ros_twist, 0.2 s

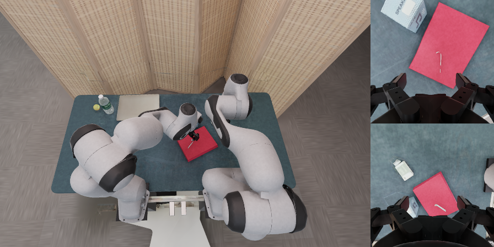R 330 -260 305, -1 1 -100, -100 4 2, 85. L 307 -73 158, 5 -2 -100, -61 -79 -1, 85. Camera -158 -26 1213, 46 -3 -89, -3 -100 2

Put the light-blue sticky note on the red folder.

right_twist: {linear: {x: 0.000, y: 0.000, z: 0.000}, angular: {x: 0.00, y: 0.00, z: 0.00}}
right_gripper: {position: 0.085}
left_twist: {linear: {x: -0.001, y: -0.002, z: -0.004}, angular: {x: 0.00, y: 0.00, z: 0.00}}
left_gripper: {position: 0.085}
